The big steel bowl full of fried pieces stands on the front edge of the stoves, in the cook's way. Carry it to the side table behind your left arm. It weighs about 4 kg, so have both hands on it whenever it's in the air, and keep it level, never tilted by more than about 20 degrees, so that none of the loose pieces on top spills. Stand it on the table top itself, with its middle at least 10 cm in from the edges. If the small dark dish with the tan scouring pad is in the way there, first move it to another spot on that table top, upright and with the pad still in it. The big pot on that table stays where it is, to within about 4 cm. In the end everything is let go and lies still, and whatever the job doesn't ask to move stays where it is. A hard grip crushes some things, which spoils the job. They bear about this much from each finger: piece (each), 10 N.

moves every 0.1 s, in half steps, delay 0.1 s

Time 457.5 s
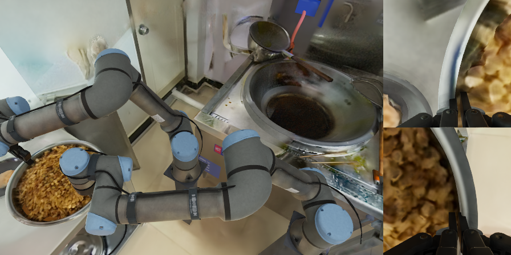C551 R400714334482598506587519454004 L323711371514599491590484460005

R492498504 L497502500
R492498504 L497502500
R495496503
R497494503
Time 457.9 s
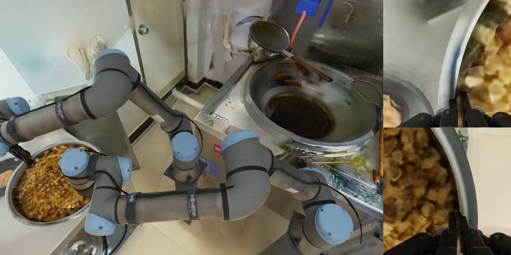C551 R399715334482598506587519454004 L323712372514599491590484460005

R497494503
R497494503
R497492503
R497492503
R497492503
R497492503
R497492503
R497494503 L501500498
R497496503 L501502498
R497498503 L501504498
R497498503 L501504498
R497498503 L501504498
R497500503 L501504498
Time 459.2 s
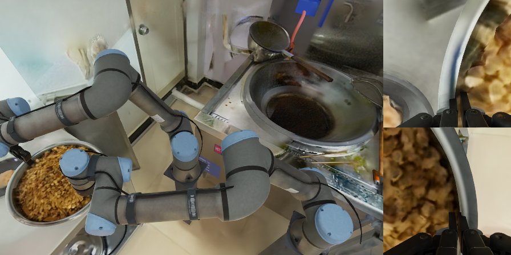C551 R399715334482598506587519454004 L323712372514599491590484460005

R497502503 L501506498
R497500503 L503504500
R497500503 L503504500
R497500503 L503504500
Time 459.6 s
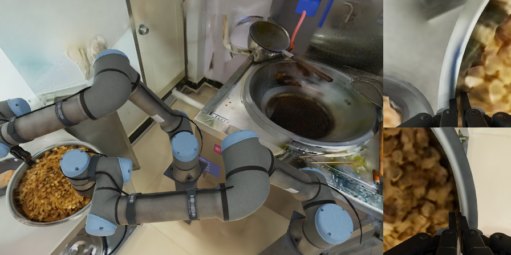C551 R399716334482598506587519454004 L323713372513599491590484460005

R497500503 L501506498
R497500503 L501504498
R497500503 L501504498
R497500503 L501504498
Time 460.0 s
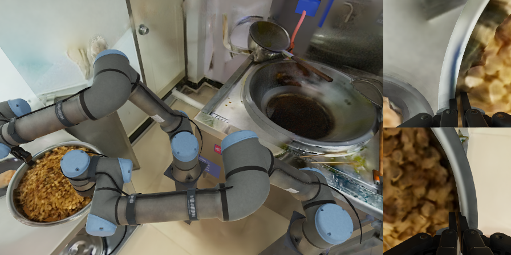C551 R399717334482598506587519454004 L323714372513599491590484460005

R497502503 L503506500
L503504500
R497502503 L503506500
R500500500 L500500500
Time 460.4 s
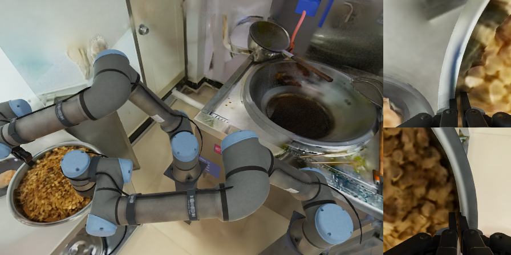C551 R399717334481598506587520454004 L323714372513599491590484460005

hold
hold
hold
hold
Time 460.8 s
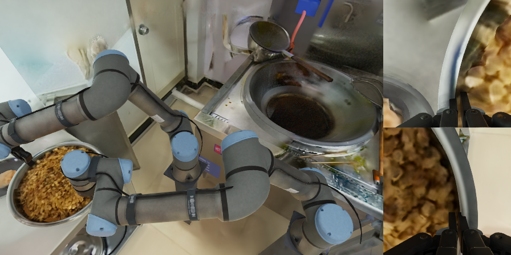C551 R399717334481598506586520454004 L323714372514599491590484460005

L500502500
L500506500
R502500501500500500519 L501506498500500500517
R502500501500500500519 L501504498500500500517
R503502500498500499519 L503502500500500500517
R500500500500500500507 L503500500500500500505
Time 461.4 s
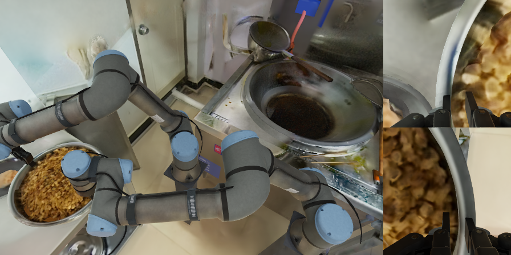C551 R399717334481598506586520454023 L322715372513599491590484460022

R503484500 L500486500
R504472501 L499472502
R511444496500500500540 L493444505500500500540
R512428495500500500540 L491428508500500500540
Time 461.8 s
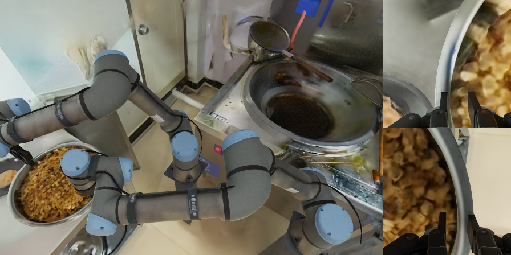C551 R400713334481598507586520454023 L322711372514599491590484460024

R516410493500500500540 L487410510500500500540
R518406494500500500540 L487408510500500500540
R516414493500500500538 L488416508500500500539
R512428495500500500525 L491432508500500500527
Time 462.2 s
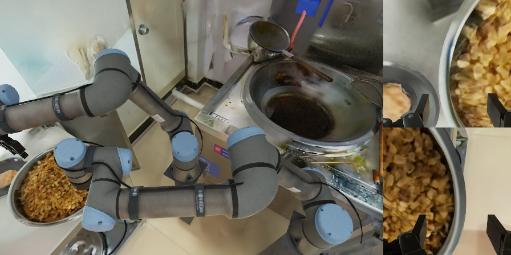C551 R403699333481598507587520454070 L320696373513599491590484460067

R508452496500500500512 L495456506500500500515
R505466497 L496472505
R503484497 L499488502
R501490498 L499496502
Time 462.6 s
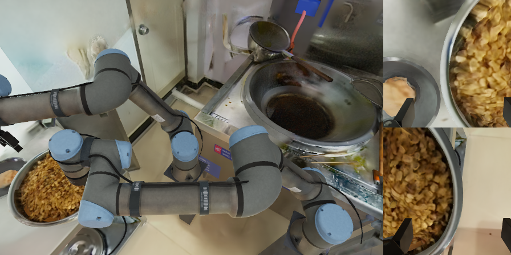C551 R404690333481598506587519454088 L319687374513599491591484460088

hold
hold
hold
hold
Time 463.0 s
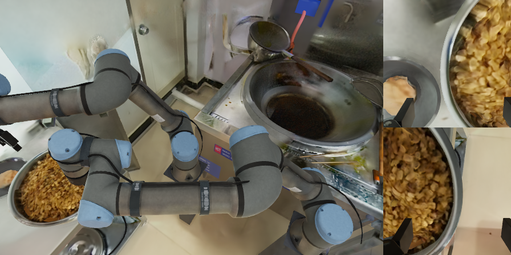C551 R404690333481598506587520454088 L319687374513599491591484460088

hold
hold
hold
hold
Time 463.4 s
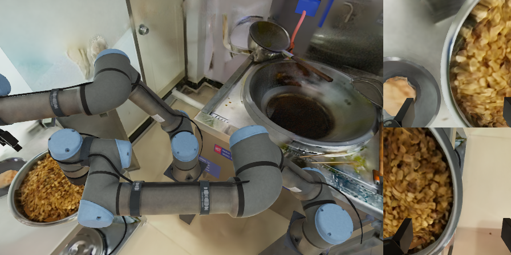C551 R404690333481598506587520454088 L319688374513599491590484460088

hold
hold
hold
hold
